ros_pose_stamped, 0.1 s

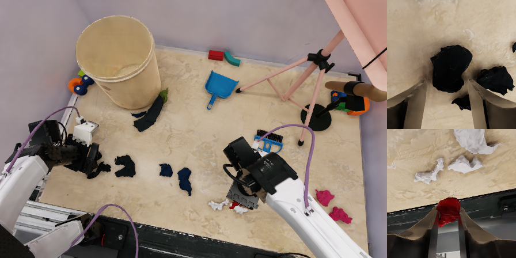R 177 -113 110, -4 -3 -100, -29 -96 4, 23. L 210 400 24, 32 -7 -95, -18 -98 1, 51. Camera 147 10 755, 32 6 -94, 19 -98 0
right_pose: {position: {x: 0.1767, y: -0.1134, z: 0.1100}, orientation: {x: 0.989, y: -0.146, z: -0.016, w: 0.020}}
right_gripper: {position: 0.0230}
left_pose: {position: {x: 0.2103, y: 0.4002, z: 0.0238}, orientation: {x: 0.982, y: -0.090, z: 0.162, w: 0.022}}
left_gripper: {position: 0.0509}

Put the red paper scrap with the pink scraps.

right_pose: {position: {x: 0.1745, y: -0.1504, z: 0.1178}, orientation: {x: 0.988, y: -0.151, z: -0.006, w: 0.005}}
right_gripper: {position: 0.0187}
left_pose: {position: {x: 0.2104, y: 0.4000, z: 0.0240}, orientation: {x: 0.982, y: -0.090, z: 0.163, w: 0.022}}
left_gripper: {position: 0.0513}
